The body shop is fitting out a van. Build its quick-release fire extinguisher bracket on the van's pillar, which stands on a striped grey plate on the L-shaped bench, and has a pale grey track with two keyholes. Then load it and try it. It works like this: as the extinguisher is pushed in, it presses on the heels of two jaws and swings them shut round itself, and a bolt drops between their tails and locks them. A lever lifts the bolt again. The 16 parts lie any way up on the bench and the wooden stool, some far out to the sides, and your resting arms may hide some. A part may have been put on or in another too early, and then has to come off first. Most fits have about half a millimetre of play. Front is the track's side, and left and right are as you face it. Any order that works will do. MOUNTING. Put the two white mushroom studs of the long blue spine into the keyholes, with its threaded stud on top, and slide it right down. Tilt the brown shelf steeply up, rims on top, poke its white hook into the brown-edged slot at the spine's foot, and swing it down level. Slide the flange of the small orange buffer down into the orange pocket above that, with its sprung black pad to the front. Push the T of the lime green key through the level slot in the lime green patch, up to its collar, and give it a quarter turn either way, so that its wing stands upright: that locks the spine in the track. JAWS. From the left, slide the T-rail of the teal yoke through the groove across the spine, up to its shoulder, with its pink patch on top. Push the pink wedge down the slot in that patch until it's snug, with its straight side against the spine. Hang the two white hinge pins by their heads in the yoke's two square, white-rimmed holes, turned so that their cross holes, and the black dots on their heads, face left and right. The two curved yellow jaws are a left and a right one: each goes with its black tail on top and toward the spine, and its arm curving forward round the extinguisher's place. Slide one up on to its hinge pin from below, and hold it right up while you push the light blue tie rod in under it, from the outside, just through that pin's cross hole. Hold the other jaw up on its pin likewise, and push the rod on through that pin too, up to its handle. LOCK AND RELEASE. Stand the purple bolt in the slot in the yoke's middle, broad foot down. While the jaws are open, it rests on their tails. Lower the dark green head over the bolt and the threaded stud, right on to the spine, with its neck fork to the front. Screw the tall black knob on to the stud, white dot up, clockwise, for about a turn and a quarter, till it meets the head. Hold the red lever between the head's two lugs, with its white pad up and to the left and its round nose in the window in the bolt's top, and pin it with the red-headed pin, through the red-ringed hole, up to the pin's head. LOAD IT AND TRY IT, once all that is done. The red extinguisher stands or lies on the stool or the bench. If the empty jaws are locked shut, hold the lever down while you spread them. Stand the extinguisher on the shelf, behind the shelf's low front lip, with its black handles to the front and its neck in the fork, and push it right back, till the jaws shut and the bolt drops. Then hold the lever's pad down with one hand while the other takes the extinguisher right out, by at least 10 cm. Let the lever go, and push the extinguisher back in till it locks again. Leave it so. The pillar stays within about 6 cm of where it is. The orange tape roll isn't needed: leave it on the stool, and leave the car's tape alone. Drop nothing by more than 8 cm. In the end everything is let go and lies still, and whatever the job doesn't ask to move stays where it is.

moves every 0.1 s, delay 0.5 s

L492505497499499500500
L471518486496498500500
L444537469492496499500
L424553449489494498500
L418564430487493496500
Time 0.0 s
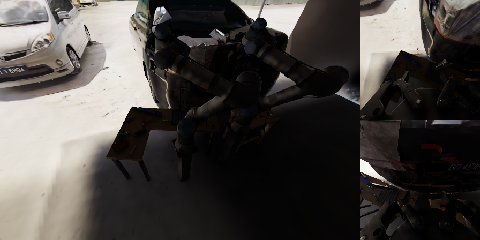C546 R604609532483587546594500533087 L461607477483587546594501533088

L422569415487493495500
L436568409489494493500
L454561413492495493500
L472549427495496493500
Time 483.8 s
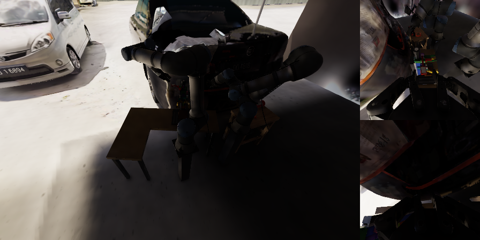C546 R569671531477575562591539486029 L475637503570571496494500400049

R565517462485505493500
R550514465487505496500
R535510472490504498500
R521506482494503499500
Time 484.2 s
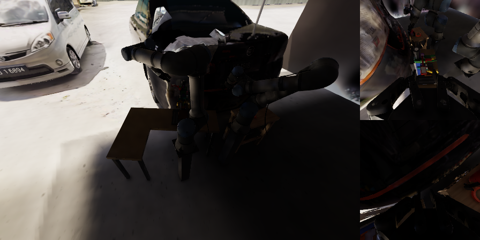C546 R608682527502589545595512471029 L475637503570571496494500400049

R509503492497501499500
R502500498
hold
hold
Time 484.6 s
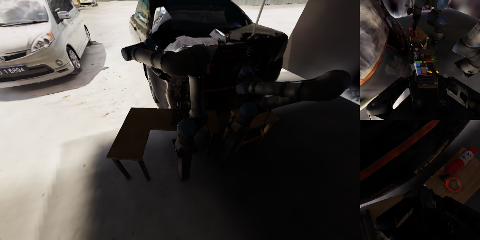C546 R633688513513596526593498462029 L475637503570571496494500400049

hold
hold
R501499501
R504497502497503501500
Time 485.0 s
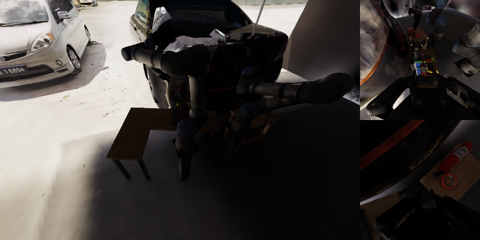C546 R635689511514596524592496462029 L475637503570571496494500400049

R509494503494506501500
R514492506490510502500
R520493509487512503500
R525494513485515505500
R532498517484518507500
R538502521484520510500
R547508523485521512500
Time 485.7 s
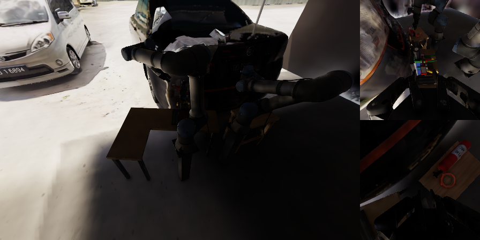C546 R637688512514597519590496457029 L475637503570571496494500400049

R555514523486522514500
R563521521488523515500
R568527517490523516500
R570531510492522516500
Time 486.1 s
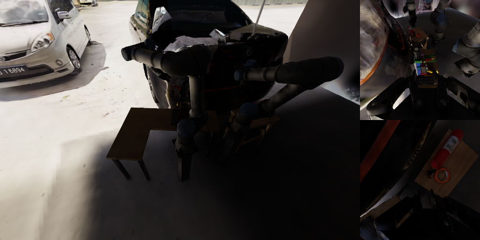C546 R646686517508600498581492442029 L475637503570571496494500400049

R569533504494520516500
R564533498496519515500
R554530495498516512500
R542524493499512509500
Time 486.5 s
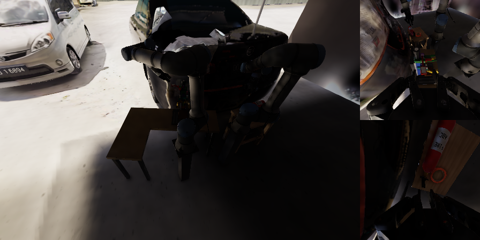C546 R667691526488598482563493422029 L475637503570571496494500400049

R526516495499507505500
R512508497499503503500
R502503499
hold
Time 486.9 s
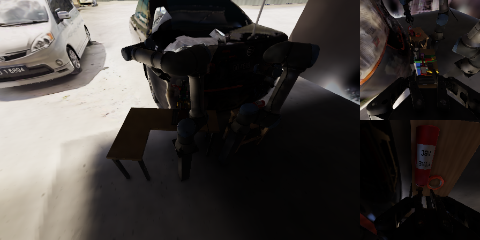C546 R691702527464591481542498409029 L475637503570571496494500400049

hold
hold
R500501499500500500540
R500501499500500500540
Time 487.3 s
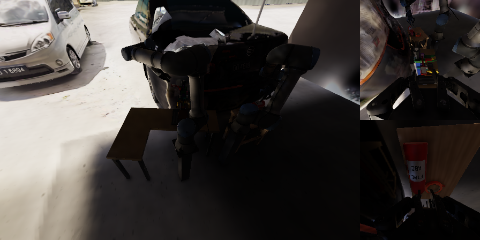C546 R700707526457589484534499406029 L475637503570571496494500400049

R500500499500500500540
R500500500500500500540
R500500500500500500534
R500500500500500500522
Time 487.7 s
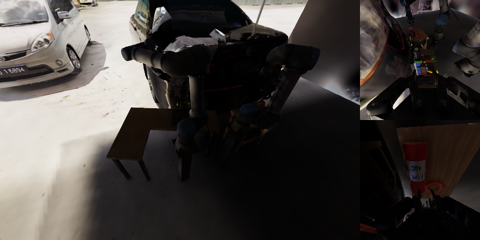C546 R700707526457589484534499406029 L475637503570571496494500400049

R500500500500500500510
hold
hold
hold
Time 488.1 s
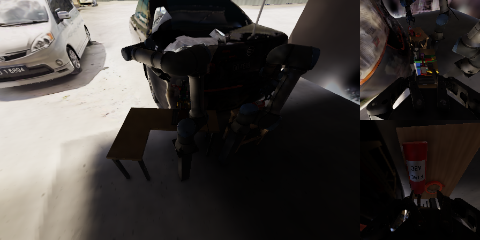C546 R700708526457589484534499406076 L475637503570571496494500400049

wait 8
R499516505
R495551514502500500500
R490582520
R488576516502500500500
R493541508
R497511502
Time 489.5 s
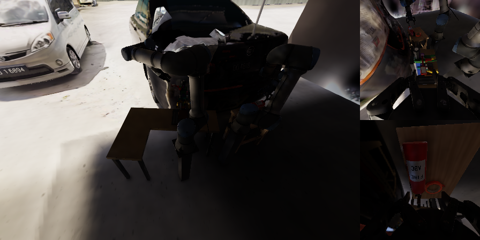C546 R700708526457589484534499406087 L475637503570571496494500400049

hold
hold
hold
R500500500500500500460
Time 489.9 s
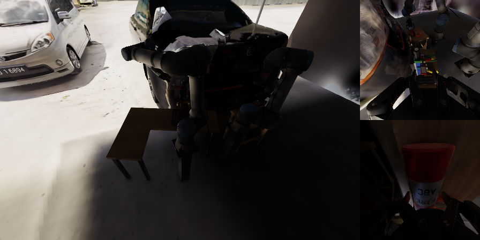C546 R697731531457589486534501406087 L475637503570571496494500400049

R500500500500500500460
R500500500500500500460
R500500500500500500460
R500500500500500500460
R500500500500500500460
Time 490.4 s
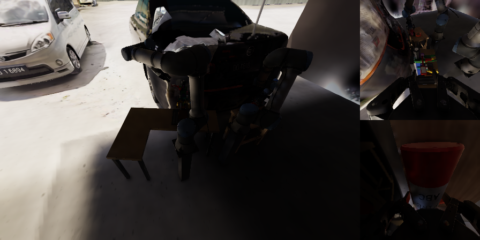C546 R696733532457589486534501406087 L475637503570571496494500400049

hold
hold
hold
hold
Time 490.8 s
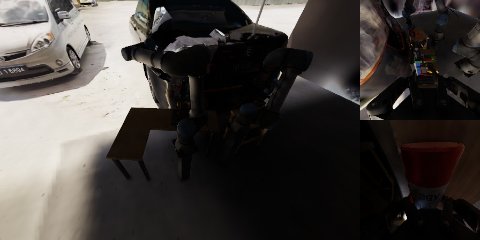C546 R696733532457589486534501406071 L475637503570571496494500400049

R500491498
R500482496
R501474495
R502473495
R502473495
R501473495
R501482497
R501491499
